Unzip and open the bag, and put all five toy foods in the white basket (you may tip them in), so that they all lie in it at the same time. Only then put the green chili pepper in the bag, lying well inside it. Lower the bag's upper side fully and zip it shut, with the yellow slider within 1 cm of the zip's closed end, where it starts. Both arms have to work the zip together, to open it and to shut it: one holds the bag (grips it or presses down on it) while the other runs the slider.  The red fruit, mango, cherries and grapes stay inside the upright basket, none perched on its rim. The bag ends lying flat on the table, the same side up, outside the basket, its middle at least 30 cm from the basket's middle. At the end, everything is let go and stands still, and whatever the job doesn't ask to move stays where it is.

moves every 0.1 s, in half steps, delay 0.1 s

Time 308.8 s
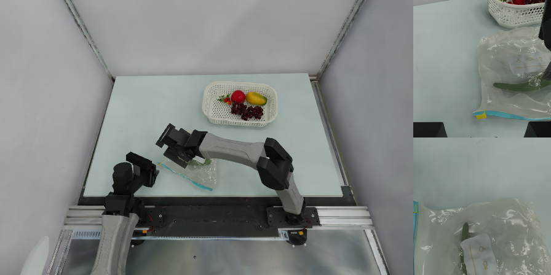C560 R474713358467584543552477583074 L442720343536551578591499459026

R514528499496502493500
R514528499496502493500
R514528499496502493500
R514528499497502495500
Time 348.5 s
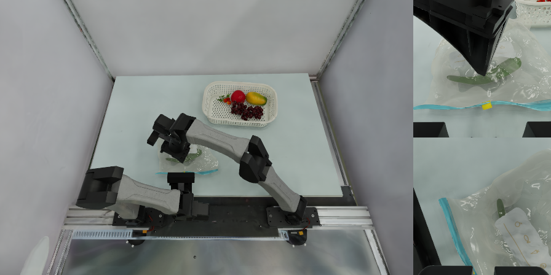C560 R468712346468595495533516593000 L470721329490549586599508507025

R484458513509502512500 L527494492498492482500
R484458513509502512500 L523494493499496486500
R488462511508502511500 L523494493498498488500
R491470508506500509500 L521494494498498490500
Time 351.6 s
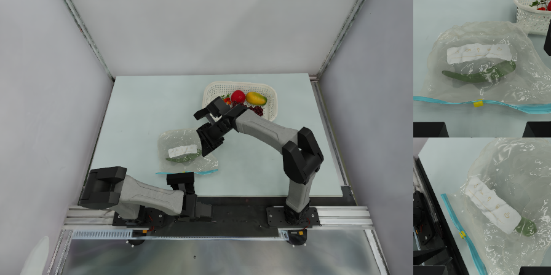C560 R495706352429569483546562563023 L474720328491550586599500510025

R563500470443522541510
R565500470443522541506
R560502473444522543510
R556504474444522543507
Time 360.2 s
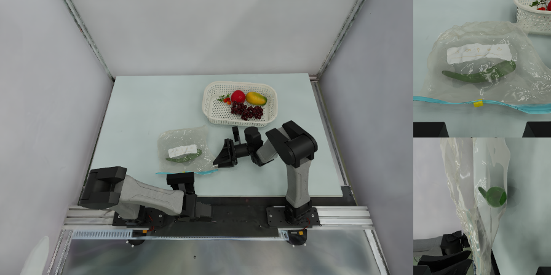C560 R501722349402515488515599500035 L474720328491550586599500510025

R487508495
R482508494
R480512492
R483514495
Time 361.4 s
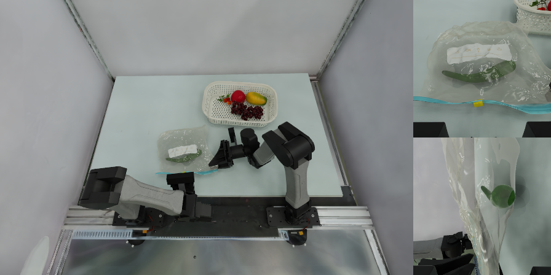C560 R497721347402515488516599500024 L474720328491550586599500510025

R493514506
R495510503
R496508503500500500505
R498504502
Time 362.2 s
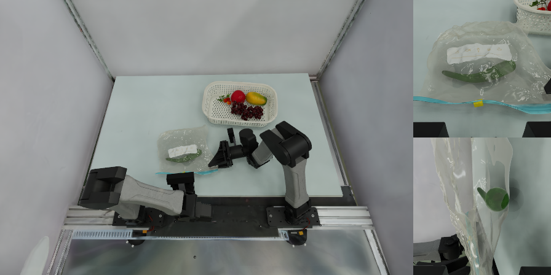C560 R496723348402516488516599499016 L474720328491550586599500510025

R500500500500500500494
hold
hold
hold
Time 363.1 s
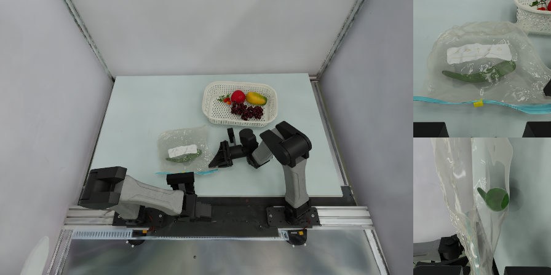C560 R496723348402516488516599499005 L474720328491550586599500510025

hold
hold
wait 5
R500500500500500500522
R500500500500500500522
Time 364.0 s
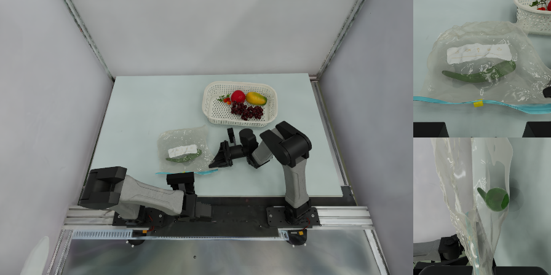C560 R496723348402516488516599499008 L474720328491550586599500510025

R500500500500500500515
hold
hold
hold
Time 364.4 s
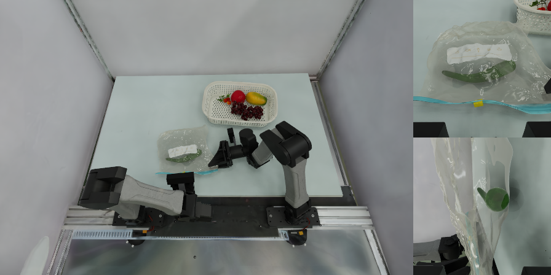C560 R496723348402516488516599499023 L474720328491550586599500510025

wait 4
R512500498
R522498497
R532498495
R539498490
R539494490
R534490485
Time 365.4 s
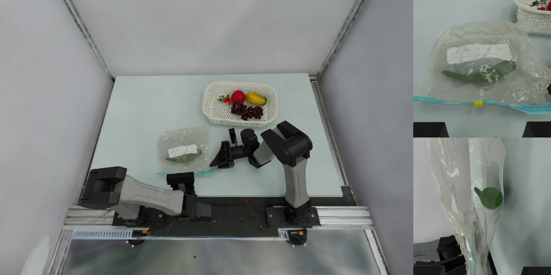C560 R498725348402517488518598497023 L474720328491550586599500510025

R527484482505498503500
R523484483
R519486482
R516486480
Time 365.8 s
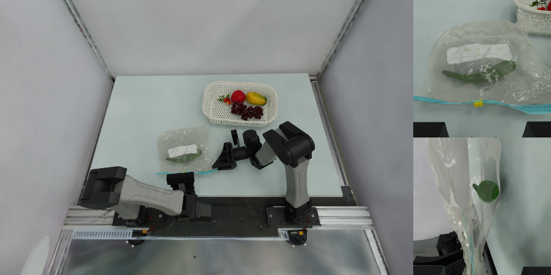C560 R501725346402517488518598497023 L474720328491550586599500510025

R514486479
R511484483
R510486490
R509486492
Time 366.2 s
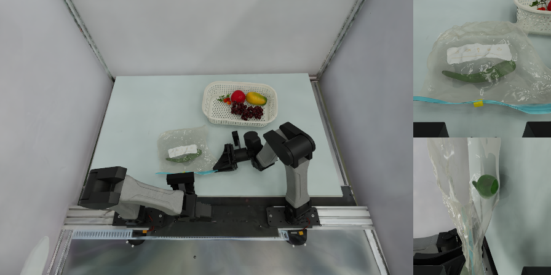C560 R501725345402517488518598498023 L474720328491550586599500510025

R509486492
R509486492
R511486492
R507488494
R505492495
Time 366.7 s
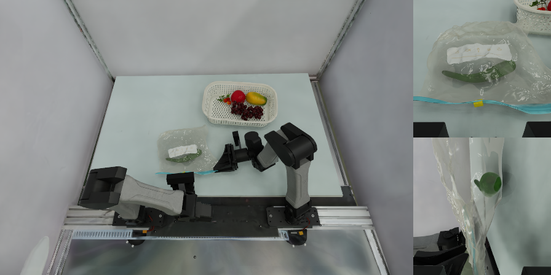C560 R502723344402517488517599499023 L474720328491550586599500510025

R504498497
hold
hold
hold
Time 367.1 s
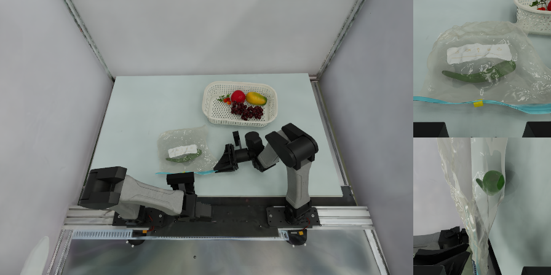C560 R502723343402516488517599499023 L474720328491550586599500510025

R502500500500500500493
R502500500500500500493
hold
hold
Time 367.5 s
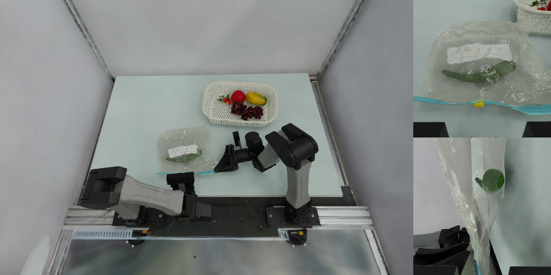C560 R502723343402516488517599499016 L474720328491550586599500510025

hold
hold
hold
R500500502500500500495
R500500502500500500495
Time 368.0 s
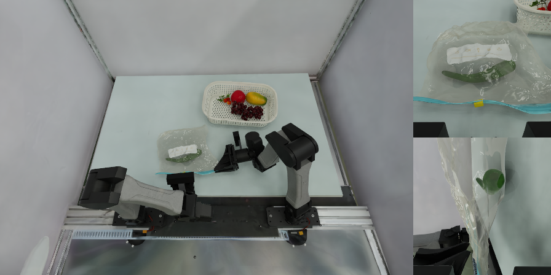C560 R502723343402516488516599499014 L474720328491550586599500510025

hold
hold
hold
hold
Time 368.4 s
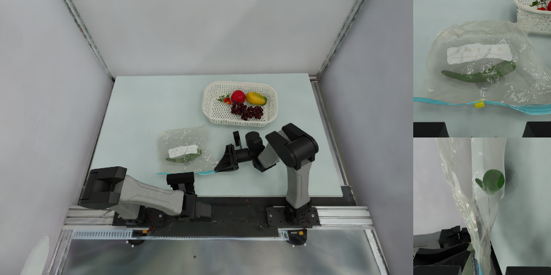C560 R502723343402516488516599499009 L474720328491550586599500510025

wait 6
R498500500500500500491
R498500500500500500491
hold
hold
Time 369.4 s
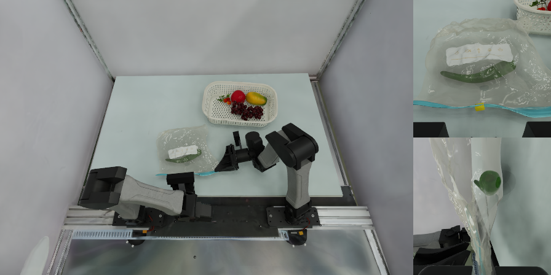C560 R502723343402516488516599499000 L474720328491550586599500510025

hold
hold
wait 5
R498500502500500500520
R498500502500500500520
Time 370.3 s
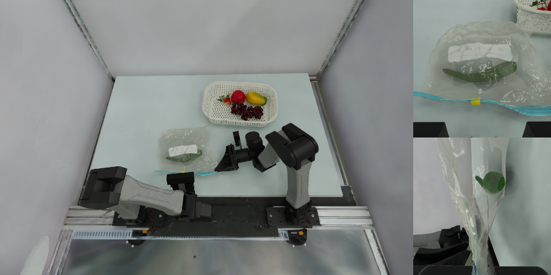C560 R502723343402516488516599499002 L474720328491550586599500510025

R498500502500500500517
hold
hold
hold
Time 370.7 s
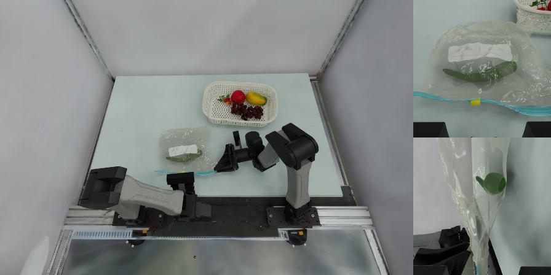C560 R502723343402516488516599499020 L474720328491550586599500510025

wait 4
R501502494
R499502488
R501502484
R500502480
R501504477
R502504479
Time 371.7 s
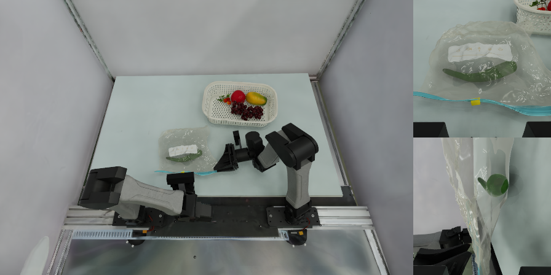C560 R502722343402516488516599500020 L474720328491550586599500510025

R503504483
R503502485
R503502485
R503502485
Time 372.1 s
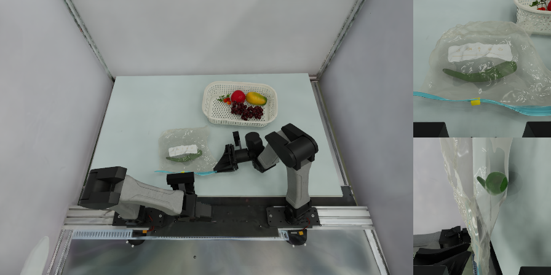C560 R502723343402516488516599500020 L474720328491550586599500510025

R501500487
R501498494
hold
hold
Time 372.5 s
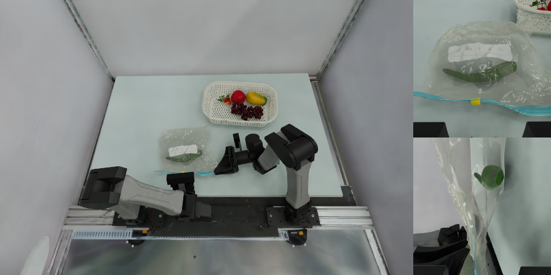C560 R502723341402516488517599498020 L474720328491550586599500510025

hold
hold
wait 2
R500500500500500500494
R500500500500500500494
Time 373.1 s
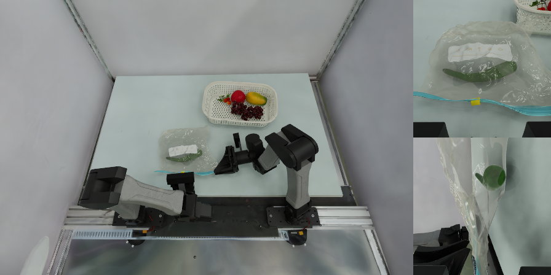C560 R502723341402516488516599499017 L474720328491550586599500510025

hold
hold
hold
hold
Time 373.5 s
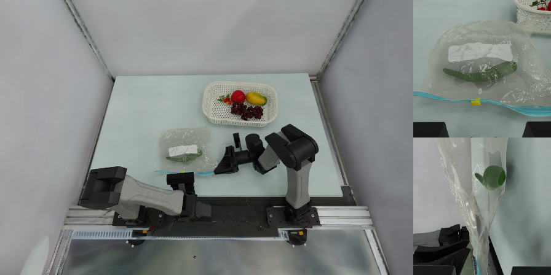C560 R502723341402516488516599499014 L474720328491550586599500510025

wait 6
R500500500500500500495
R500500500500500500495
hold
R500500500500500500505
hold
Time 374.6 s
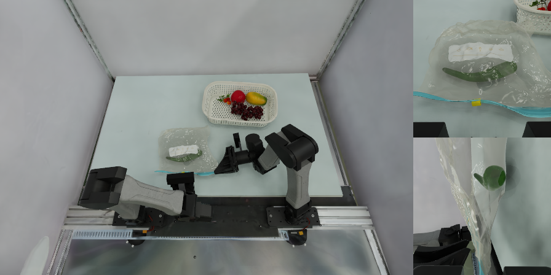C560 R502723341402516488516599499007 L474720328491550586599500510025

hold
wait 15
L492502512
L486506521
L481506525
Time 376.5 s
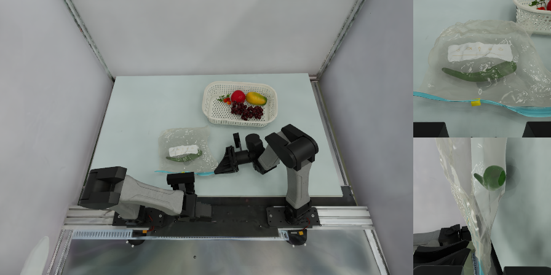C560 R502723341402516488516599499007 L474721329492551586599498510025

L475504526
L476502523501502506500
L478502523501502506500
L479502519501502506500
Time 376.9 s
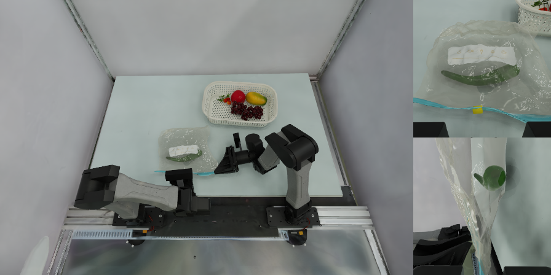C560 R502723341402516488516599499007 L472721332492551586599498510025

L484502520501502506500
L486500519
L486500519
L484500513
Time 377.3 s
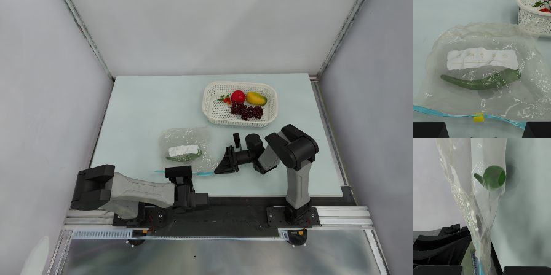C560 R502723341402516488516599499007 L472721334493551586600498509025

L486502509
L487502507
L489502504
L489502504
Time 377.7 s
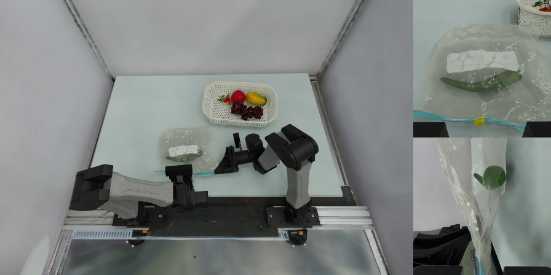C560 R502723341402516488516599499007 L471721335493551586600500508025

L489500504
L493500504
L496500503
hold
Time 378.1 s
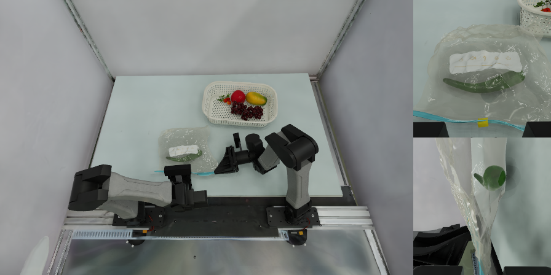C560 R502723341402516488516599499007 L470721336492551586600500509025

hold
hold
hold
L499500506
L498500511
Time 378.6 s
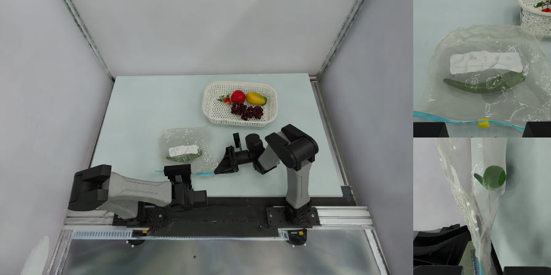C560 R502723341402516488516599499007 L470722336492550586600500509025

L497500515
L495502513
L495502513499502504500
L495502513499502506500
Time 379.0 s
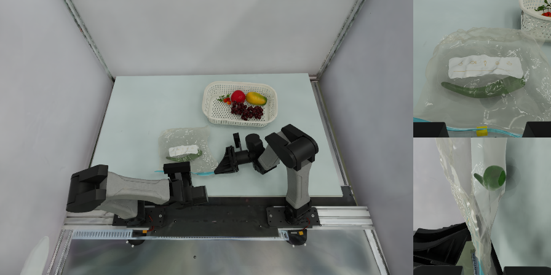C560 R502723341402516488516599499007 L470721339492550586599498510025

L496502509497504507500
L496504503497504507500
L496504499497502505500
L497504496
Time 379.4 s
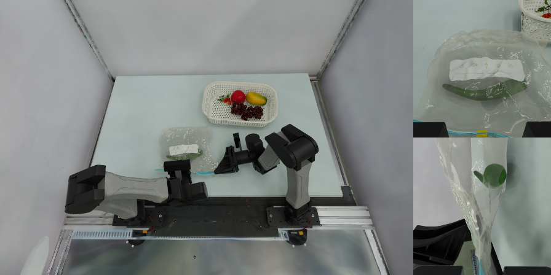C560 R502723341402516488516599499007 L470721340492550586600499509025

L499504496
L499504496
L499504496
L499504496
L499504496
L500504498
hold
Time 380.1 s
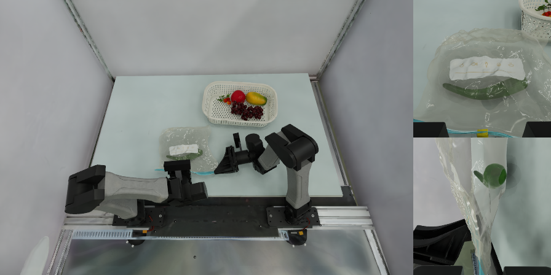C560 R502723341402516488516599499007 L470721340492550586600500509025

hold
hold
L500500500500502500494
L498500500500504502494
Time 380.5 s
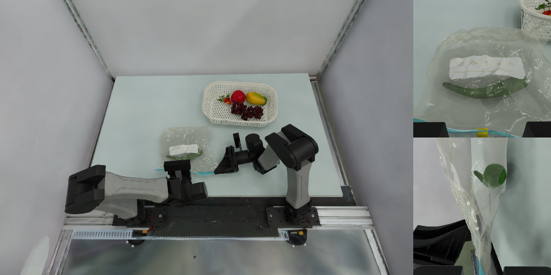C560 R502723341402516488516599499007 L470722340492551586600500509019

L498500502500506502495
L501498504500508500500
L501496504500506498495
hold
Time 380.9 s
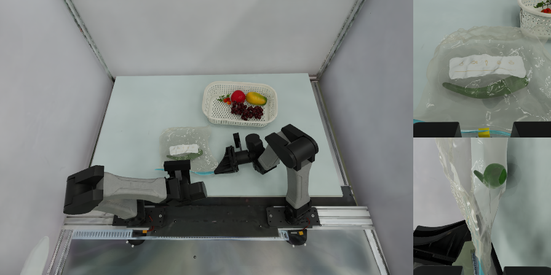C560 R502723341402516488516599499007 L469722340494551586600501507013

hold
hold
hold
hold
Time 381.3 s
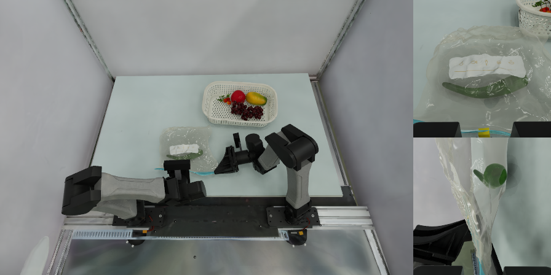C560 R502723341402516488516599499007 L469722340495551586600501505013

hold
L502498500502500498495
L502500500502500498495
L502500500502500500495
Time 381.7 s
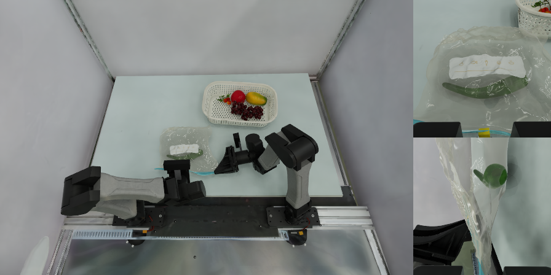C560 R502723341402516488516599499007 L469722340495551586600501505012

hold
hold
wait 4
L509498502
L515498501
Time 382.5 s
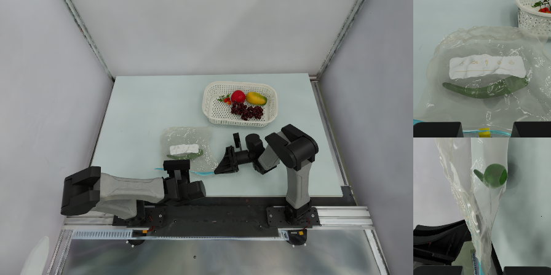C560 R502723341402516488516599499007 L469722340495551586600501505011

L523498501
L533492499
L538492498
L538492498
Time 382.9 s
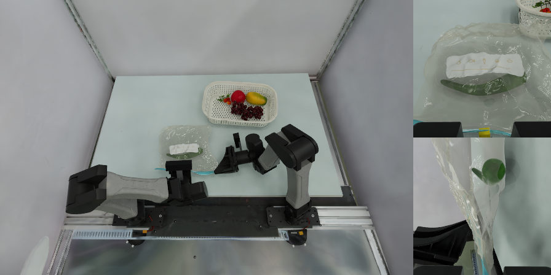C560 R502723341402516488517599499007 L471723341493550586600502506011

L538492498
L538492496
L538492496
L538492496
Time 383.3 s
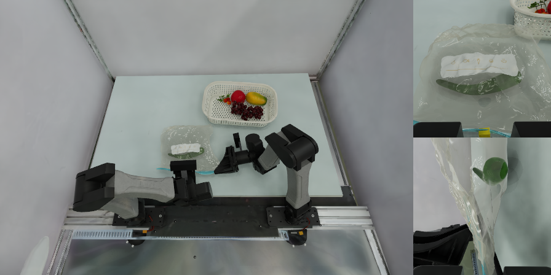C560 R502723341402516488517599499007 L475723341493550586600502507011

L536492496
L534492495
L530494496
L530494496
